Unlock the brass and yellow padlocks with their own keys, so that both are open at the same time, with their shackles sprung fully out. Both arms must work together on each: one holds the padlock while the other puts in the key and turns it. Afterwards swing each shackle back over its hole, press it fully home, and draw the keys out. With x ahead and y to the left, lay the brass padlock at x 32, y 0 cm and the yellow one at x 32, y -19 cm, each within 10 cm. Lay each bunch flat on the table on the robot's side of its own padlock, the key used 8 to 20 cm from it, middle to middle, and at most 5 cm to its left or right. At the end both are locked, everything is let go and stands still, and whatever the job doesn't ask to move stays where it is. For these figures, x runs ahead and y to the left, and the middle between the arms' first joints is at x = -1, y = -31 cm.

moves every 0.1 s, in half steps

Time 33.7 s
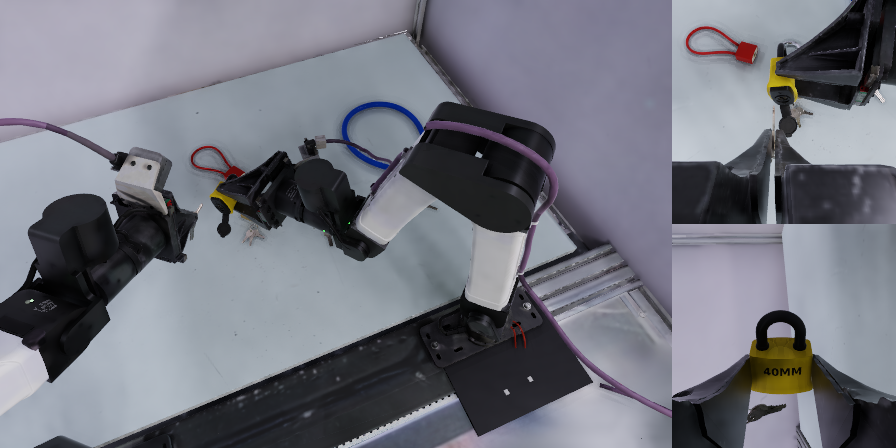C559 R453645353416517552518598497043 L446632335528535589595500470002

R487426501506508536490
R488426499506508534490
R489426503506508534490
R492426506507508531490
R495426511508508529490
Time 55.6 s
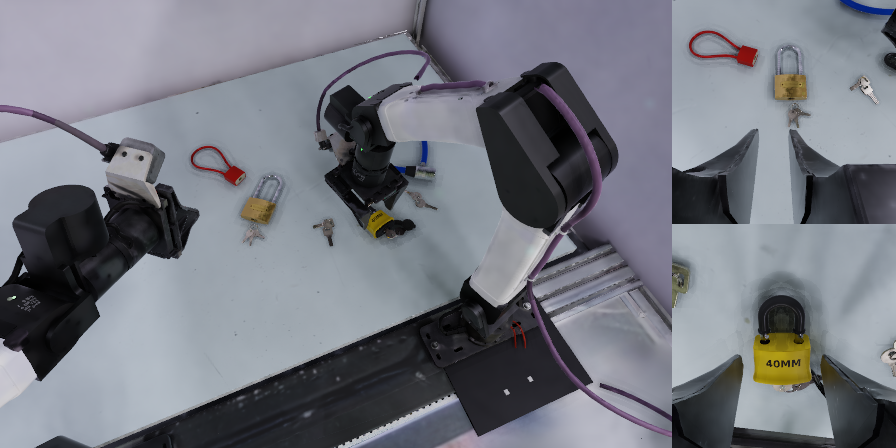C559 R516667357491599511578500563059 L446628334528536589595500470021

R509410488
R536444503496490501481
R559480518494480501481
R564508524492478500486
R564516532496470501500
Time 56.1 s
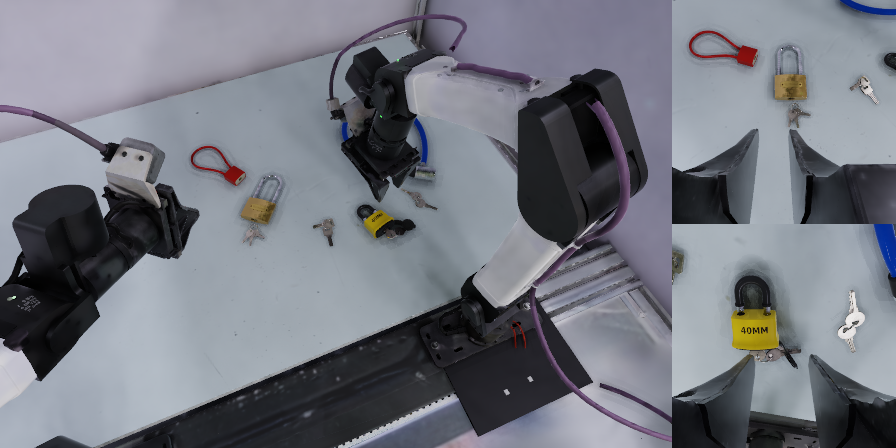C559 R522656363487598515576500565040 L446628334528536589595500470021

R554518532497464503500
R548520532499462504500
R534520523499470504500
R524520520501472504500
R519522517499474504500
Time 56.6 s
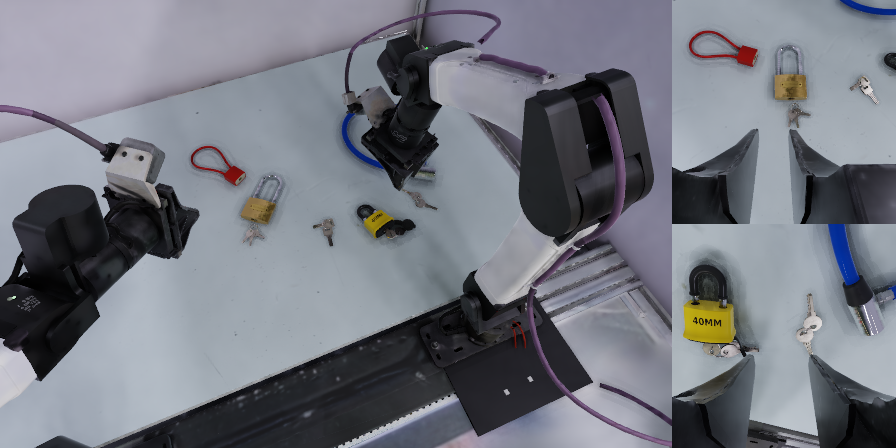C559 R530656369483597515566500575040 L446628334528536589595500470021

R521522515499478504500
R521522513500482502500
R516524510498482501500
R513524507498484501500
R513524507497486503500
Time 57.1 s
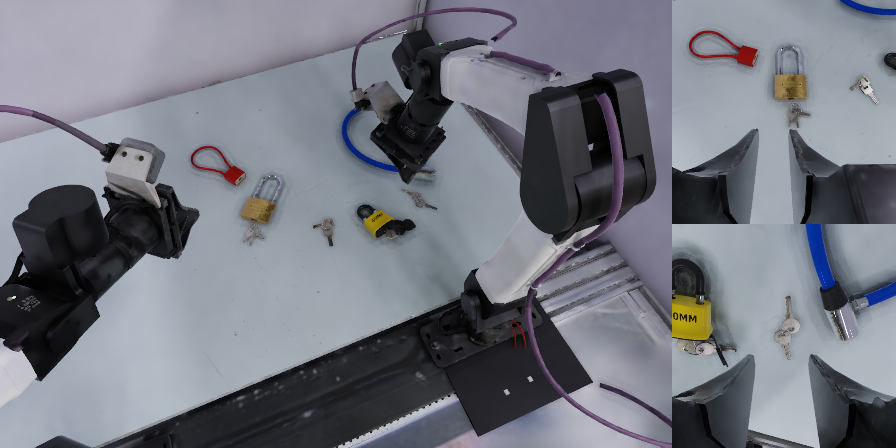C559 R534656373480596517561498579040 L446628334528536589595500470021

R515526508497486503500
R511526505495488503500
R508526500494488501500
R501528494492490500500
R499528494492492500500
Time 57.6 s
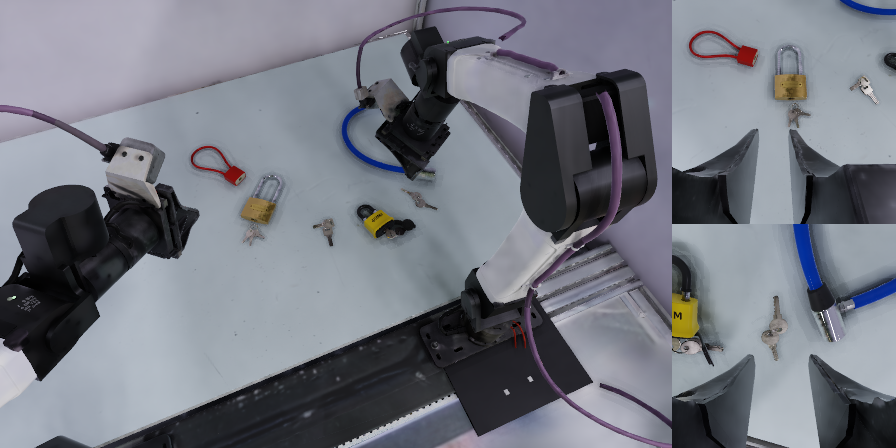C559 R535656374479596519558497581040 L446628334528536589595500470021

R499526494492494500500
R499526494492496500500
R500522492494496501500
R502516492
R502510492
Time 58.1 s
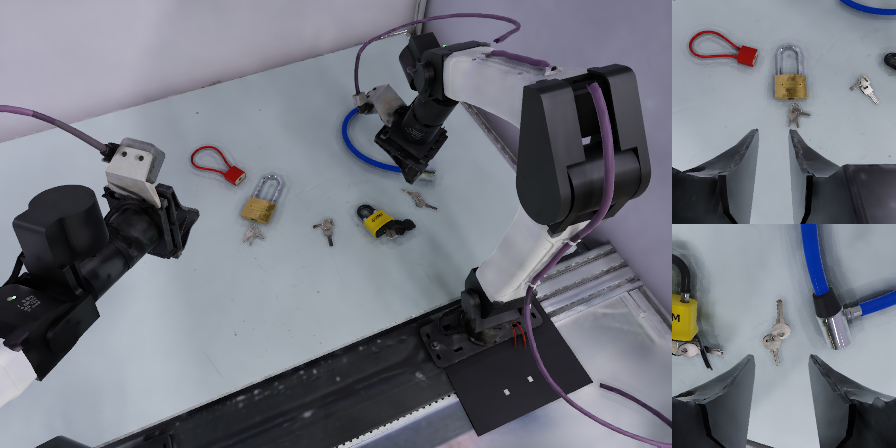C559 R535659374478596515556500583040 L446628334528536589595500470021

R501504496
hold
hold
hold
R493524502498498500480
R486542507498496500480
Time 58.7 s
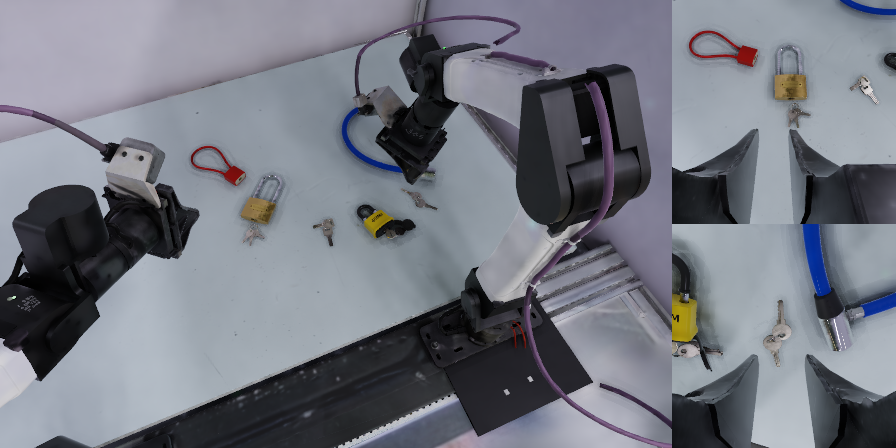C559 R535660374478596515556500583034 L446628334528536589595500470021

R484550506498496500486
R484550508
R481538510
R481532512506496501500
R483528510
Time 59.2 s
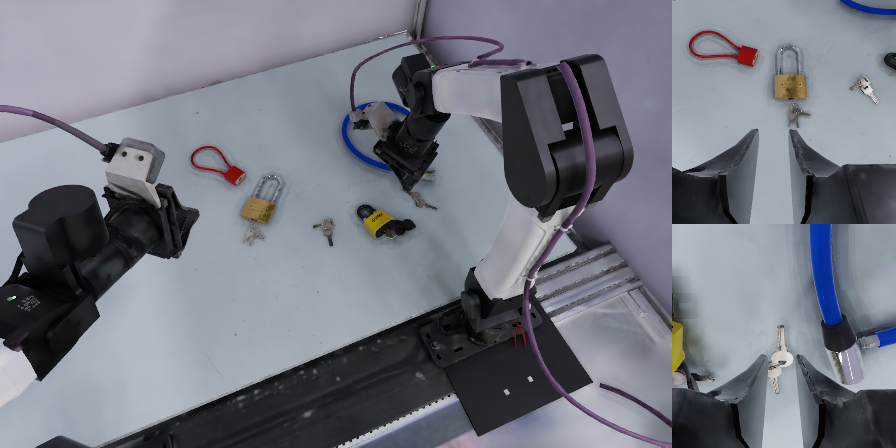C559 R534669375478597513555501584021 L446628334528536589595500470021

R486522507
R488518505
R491516504
R492518500
R494516499
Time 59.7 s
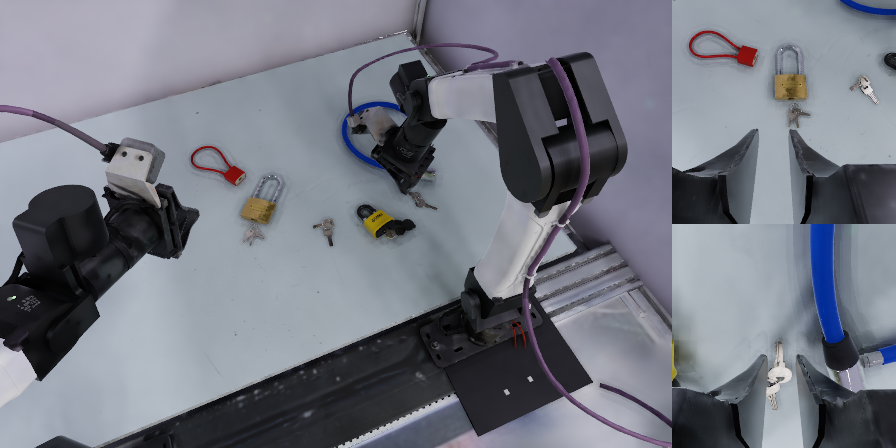C559 R533673375478596514554500584021 L446628334528536589595500470021

R494516499
R494512501
R494510501
R494506499
R494504499
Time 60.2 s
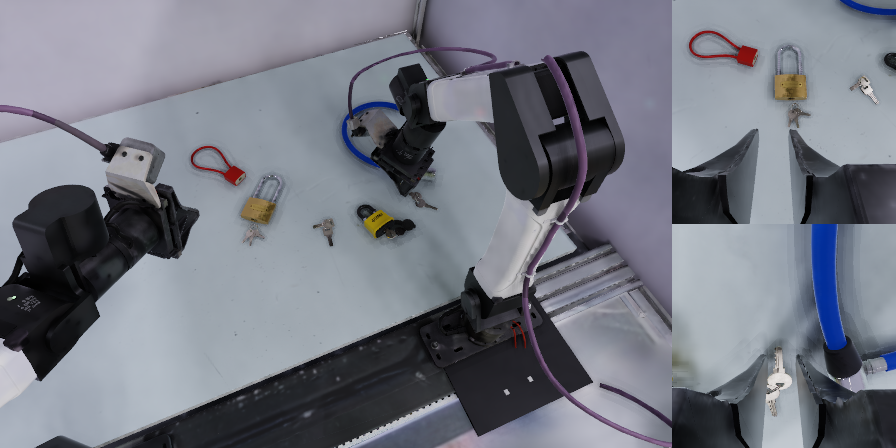C559 R533674376478596515554500584021 L446628334528536589595500470021

R494504499
R494504499
R494504499
R494504499
R494504499
R494504499
R496504499
R496504499
R496504499498500501479
